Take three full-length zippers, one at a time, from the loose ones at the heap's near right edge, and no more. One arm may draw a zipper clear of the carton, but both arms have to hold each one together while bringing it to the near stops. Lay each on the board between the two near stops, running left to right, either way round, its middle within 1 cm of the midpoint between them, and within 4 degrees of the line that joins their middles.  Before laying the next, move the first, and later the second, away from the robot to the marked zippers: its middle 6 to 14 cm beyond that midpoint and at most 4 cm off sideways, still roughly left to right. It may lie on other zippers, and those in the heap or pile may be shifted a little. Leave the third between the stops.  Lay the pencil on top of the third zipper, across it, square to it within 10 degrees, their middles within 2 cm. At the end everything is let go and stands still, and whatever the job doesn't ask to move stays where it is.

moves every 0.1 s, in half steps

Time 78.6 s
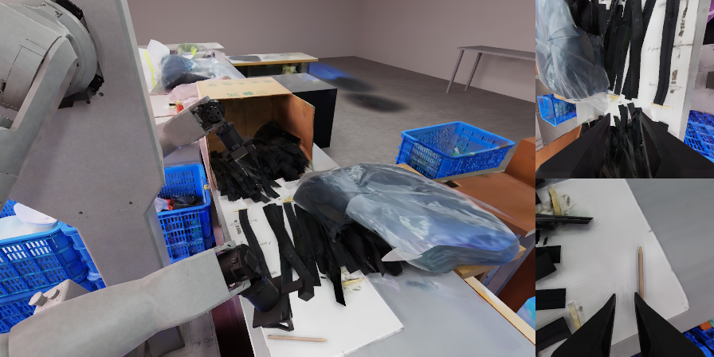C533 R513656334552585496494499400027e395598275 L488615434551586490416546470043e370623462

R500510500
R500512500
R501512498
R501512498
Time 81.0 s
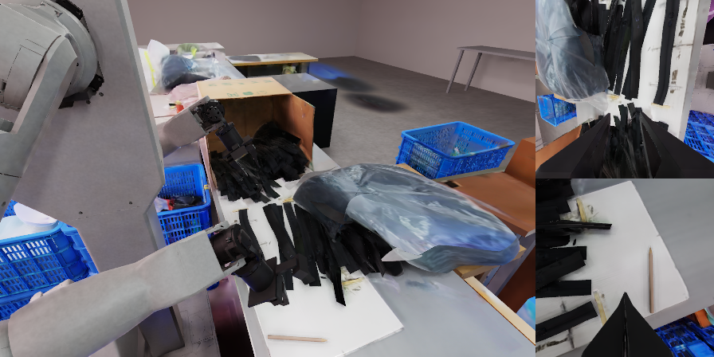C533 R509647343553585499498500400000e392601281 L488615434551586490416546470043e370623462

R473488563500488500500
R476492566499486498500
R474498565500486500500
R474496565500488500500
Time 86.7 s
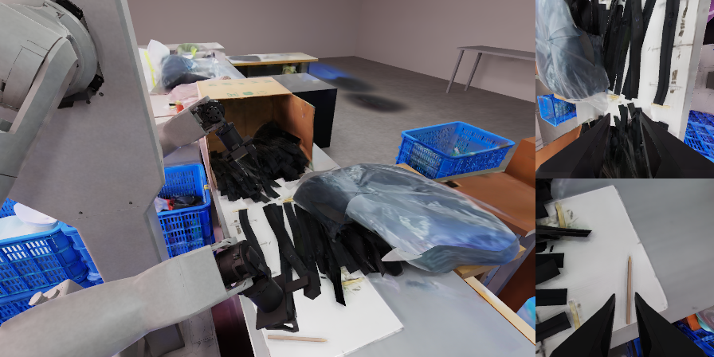C533 R515648330553585497498498400028e392599278 L488615434551586490416546470043e370623462

R506502490
R508500490e514482474
R508498490e518478468
R506498490
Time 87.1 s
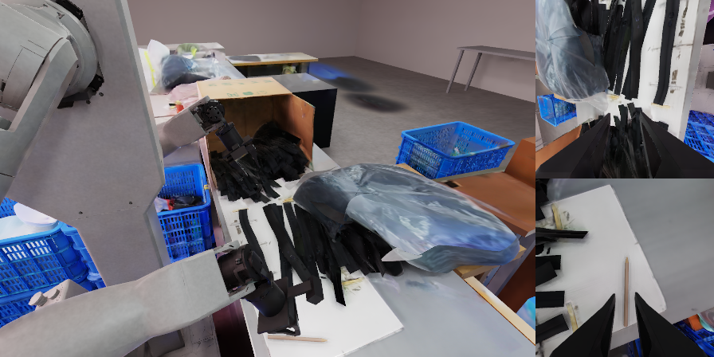C533 R516648328552585498497499400028e393597275 L488615434551586490416546470043e370623462

R503498497
hold
hold
R499506502502504499500
R499512502
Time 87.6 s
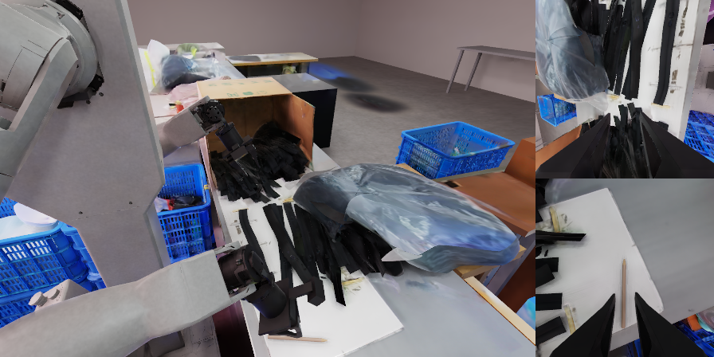C533 R516648327553585497496499400028e394596274 L488615434551586490416546470043e370623462

R497518505502504499500
R499516504
R501514504501504498500e505496495
R501514504e505496495
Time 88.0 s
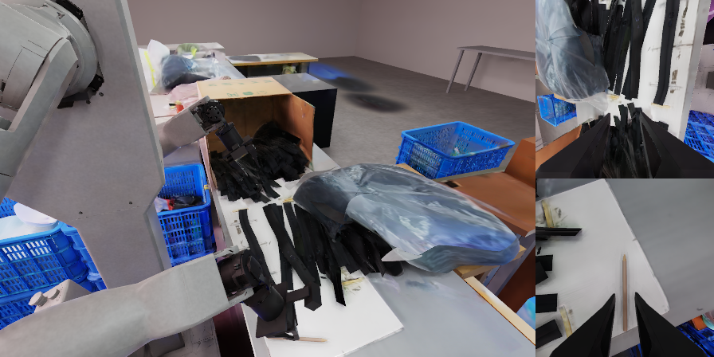C533 R515652328552585496494500400028e393597275 L488615434551586490416546470043e370623462

R501510502
R502510499
R502512501
R502514501
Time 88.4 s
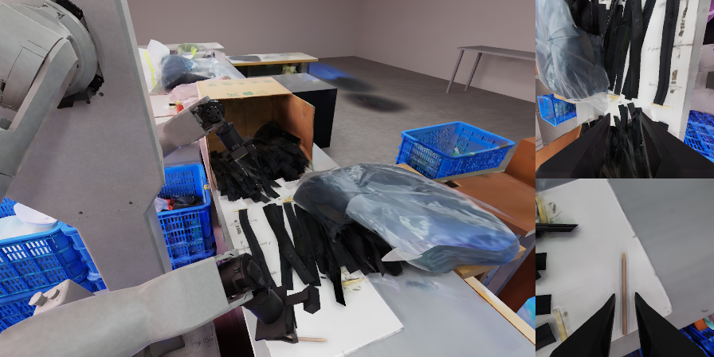C533 R514655327552585496493499400028e393596275 L488615434551586490416546470043e370623462

R503514503
R505510503
R505508503
R504506501
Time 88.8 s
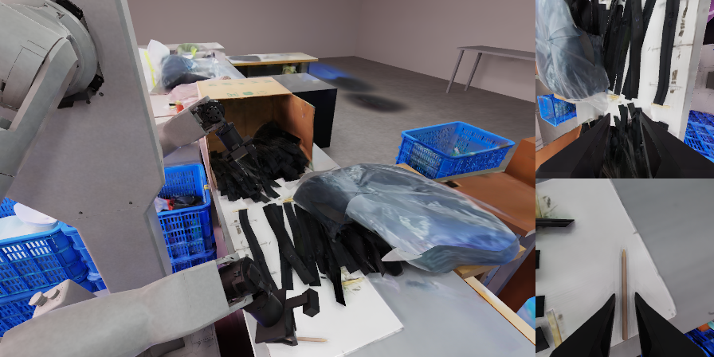C533 R514657327552585496493499400028e393597275 L488615434551586490416546470043e370623462

R502508501
R503508503
R503508503
R500500500
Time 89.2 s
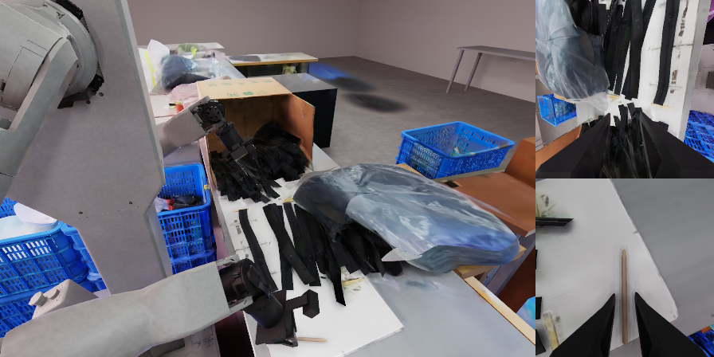C533 R515658327553585496493499400028e394597275 L488615434551586490416546470043e370623462

R500500500
hold
hold
R502500501500500500471
R502500501500500500471
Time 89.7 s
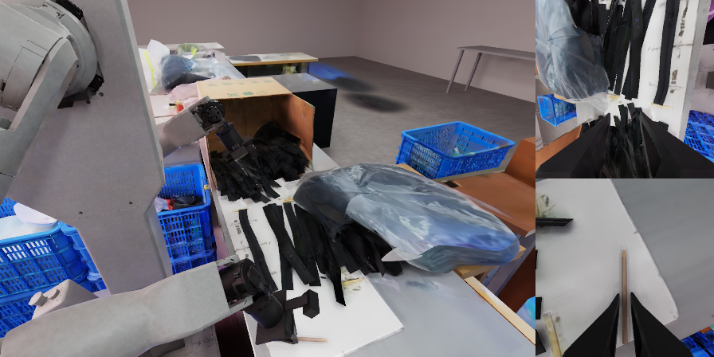C533 R515658327553585496493500400011e394597275 L488615434551586490416546470043e370623462

R502498501500500500484
R500500500500500500494
R500500500500500500494
R500500500500500500494
R495462512
R492424523
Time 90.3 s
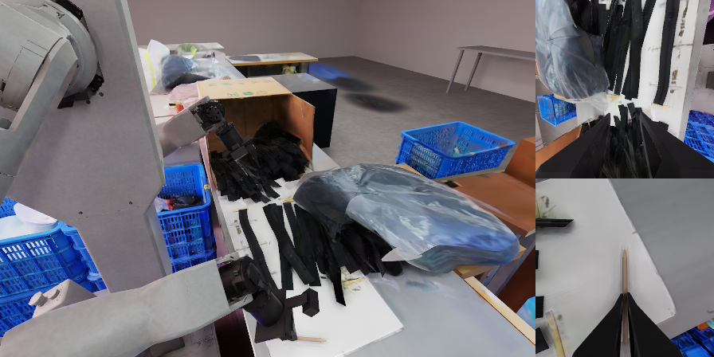C533 R514657327552585495492499400007e394597275 L488615434551586490416546470043e370623462

R485430552501492498494
R475462569502488499494
R468484573501486502494
R483486544500492500494
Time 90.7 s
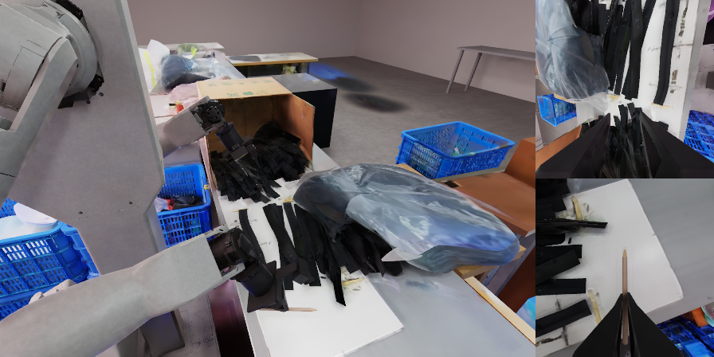C533 R510647338552585498498499400007e393598277 L488615434551586490416546470043e370623462

R487488545499490498494
R482496555498488499494e510508506
R471498576501484502494
R483494552502490499494
